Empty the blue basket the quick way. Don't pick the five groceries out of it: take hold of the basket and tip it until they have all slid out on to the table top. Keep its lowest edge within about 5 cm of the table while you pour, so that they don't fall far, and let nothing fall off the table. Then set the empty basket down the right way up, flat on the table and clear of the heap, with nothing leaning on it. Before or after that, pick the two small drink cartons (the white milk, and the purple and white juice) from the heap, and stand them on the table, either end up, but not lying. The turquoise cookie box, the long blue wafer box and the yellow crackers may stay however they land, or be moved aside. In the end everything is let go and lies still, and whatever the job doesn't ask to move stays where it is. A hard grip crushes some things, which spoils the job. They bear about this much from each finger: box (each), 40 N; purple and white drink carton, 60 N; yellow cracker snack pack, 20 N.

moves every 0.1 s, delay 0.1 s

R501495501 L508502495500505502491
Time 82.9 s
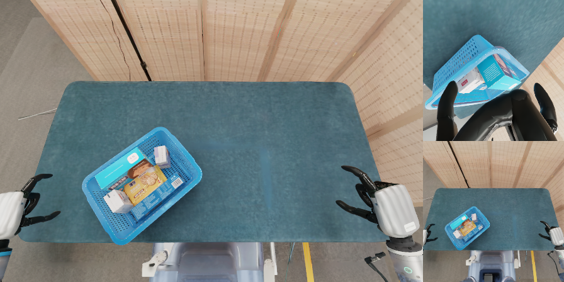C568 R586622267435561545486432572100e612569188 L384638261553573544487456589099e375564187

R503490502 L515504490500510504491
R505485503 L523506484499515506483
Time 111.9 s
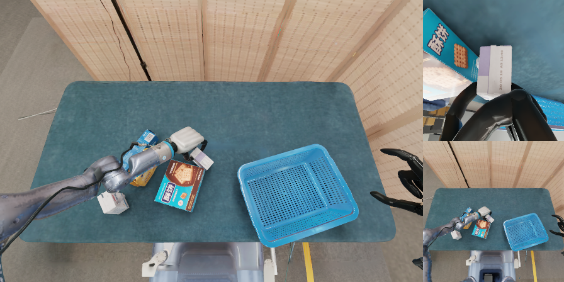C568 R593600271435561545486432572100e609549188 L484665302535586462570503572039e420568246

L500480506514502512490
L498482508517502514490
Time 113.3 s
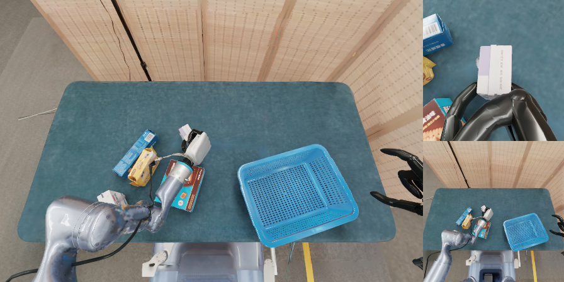C568 R593600271435561545486432572100e609549188 L477660317461577550582504557039e452580245

L498508503506501505490
L499507501503501502490
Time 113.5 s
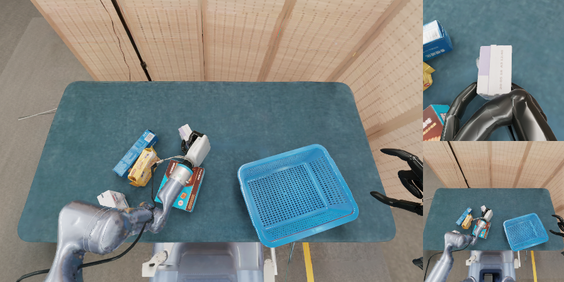C568 R593600271435561545486432572100e609549188 L477663317458572555583505556039e453585243

L498505501
L499505500
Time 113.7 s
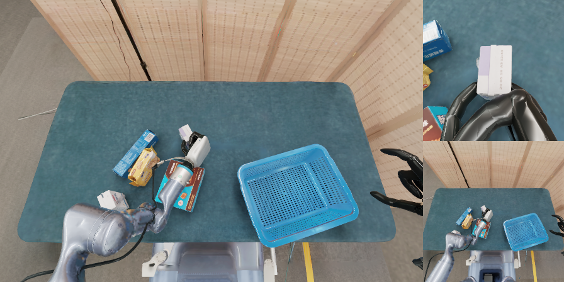C568 R593600271435561545486432572100e609549188 L477663318458571556583505556039e453587242

L500503500
hold
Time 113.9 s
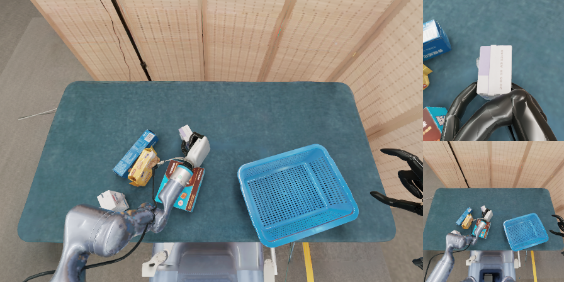C568 R593600271435561545486432572100e609549188 L476664318458571556583505556039e453588242

hold
hold
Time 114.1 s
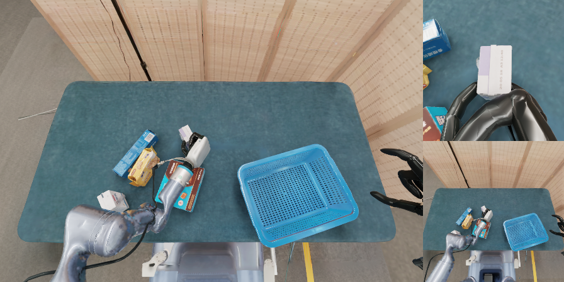C568 R593600271435561545486432572100e609549188 L476664318458571556583505555039e453588242

hold
L500501500
L500501500500500500514
L500501500500500500507
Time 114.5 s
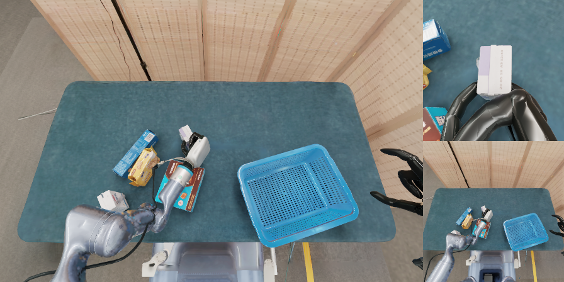C568 R593600271435561545486432572100e609549188 L476665318458571556583505555039e453588242

L501499499500500500523
L501497498500500500521
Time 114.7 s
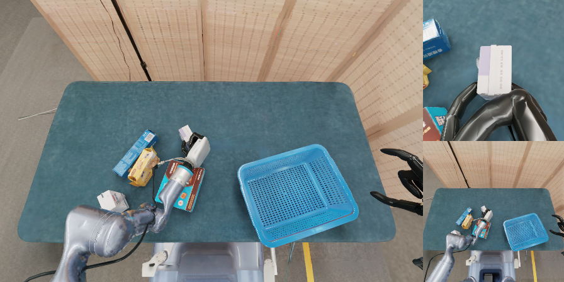C568 R593600271435561545486432572100e609549188 L476665318458571557583505555042e453588242

L503488496500500500519
L504482494500499500513
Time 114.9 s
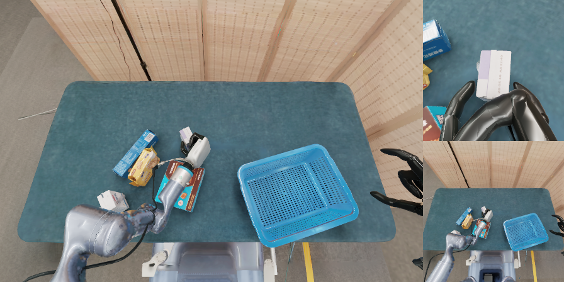C568 R593600271435561545486432572100e609549188 L477663317457570557583506555054e453587242

L500473493499499498510e494473510
L494469491498499497506e489467511
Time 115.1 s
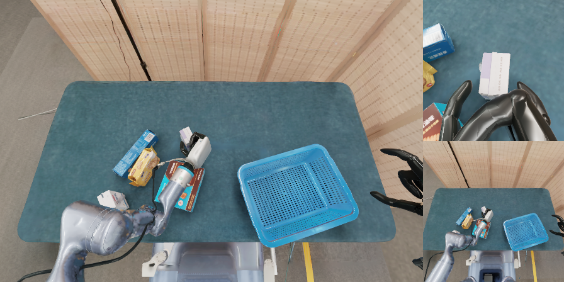C568 R593600271435561545486432572100e609549188 L477659316457570557583506555061e453583244

L483466493497497496506
L477467494496497496505
